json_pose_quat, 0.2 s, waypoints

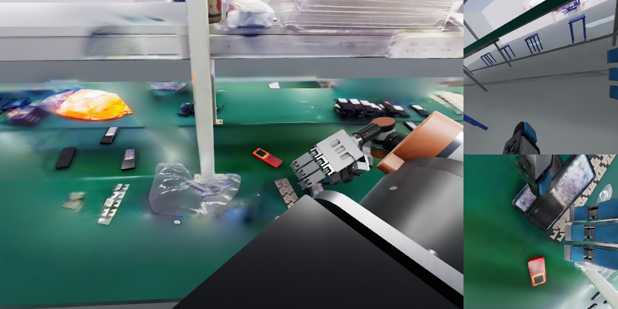R 304 -586 75, 35 -11 -93, -63 -77 -14, 40, tips -99 -60 139, -107 -122 140, -73 -127 132, -46 -142 128. L 297 482 -146, 88 30 -38, 29 -95 -8, 144, tips -104 35 147, -157 205 127, -127 221 127, -95 235 127. Base. Head -40 43. Camera 112 -39 662, 56 -47 -68, -64 -77 0
{"right": {"position": [0.304, -0.586, 0.075], "rotation": [0.009, -0.921, 0.341, -0.188], "gripper": 0.040, "thumb": [-0.099, -0.060, 0.139], "index": [-0.107, -0.122, 0.140], "middle": [-0.073, -0.127, 0.132], "ring": [-0.046, -0.142, 0.128]}, "left": {"position": [0.297, 0.482, -0.146], "rotation": [0.115, -0.823, -0.101, -0.546], "gripper": 0.144, "thumb": [-0.104, 0.035, 0.147], "index": [-0.157, 0.205, 0.127], "middle": [-0.127, 0.221, 0.127], "ring": [-0.095, 0.235, 0.127]}, "base": [0.000, 0.000, 0.000], "head": [-0.696, 0.750]}

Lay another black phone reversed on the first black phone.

{"right": {"position": [0.299, -0.595, 0.068], "rotation": [0.008, -0.921, 0.341, -0.189], "gripper": 0.038, "ring": [-0.047, -0.143, 0.129]}, "left": {"position": [0.298, 0.482, -0.147], "thumb": [-0.105, 0.035, 0.147], "middle": [-0.127, 0.222, 0.126]}, "base": [0.000, 0.000, 0.001]}
